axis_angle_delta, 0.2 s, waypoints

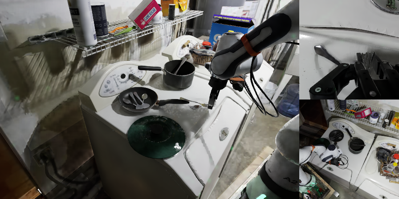R 364 -117 35, 0 0 -100, -44 90 -1, 24. Camera 13 533 548, 64 -50 -58, -60 -80 2

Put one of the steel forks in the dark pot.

position: 0.2 0.0 5.9; rotation: 0.44 0.62 0.65 0.5; gripper: 0.1
